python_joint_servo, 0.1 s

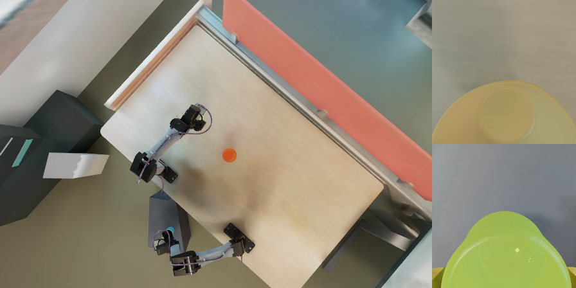R joints 143 165 91 12 0 0, -405 -4 -250, -37 28 -89, 60 80 1, 60. L joints 5 90 62 -37 0 0, 363 341 104, 42 4 -91, 9 -100 0, 69. Camera 280 123 1300, 4 3 -100, 66 -75 0
right.servo_j([2.500, 2.888, 1.581, 0.217, 0.002, -0.004])
right.gripper.move(0.060)
left.servo_j([0.086, 1.569, 1.082, -0.646, -0.002, 0.001])
left.gripper.move(0.069)

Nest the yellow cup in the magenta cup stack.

right.servo_j([2.503, 2.892, 1.574, 0.234, 0.010, -0.006])
right.gripper.move(0.056)
left.servo_j([-0.002, 1.486, 1.170, -0.819, -0.001, 0.003])
left.gripper.move(0.067)
